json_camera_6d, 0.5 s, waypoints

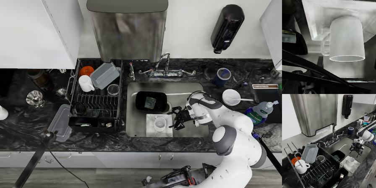R 181 178 1446, -80 31 51, 7 90 -44, 88. Camera 1330, 0 -45 -89
{"arm": {"position": [0.181, 0.178, 1.446], "rotation": [0.597, 0.317, 0.737, 0.068, 0.895, -0.440], "gripper": 0.088}}

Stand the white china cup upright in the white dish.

{"arm": {"position": [0.180, 0.139, 1.357], "rotation": [0.770, 0.230, 0.595, 0.082, 0.889, -0.451], "gripper": 0.088}}
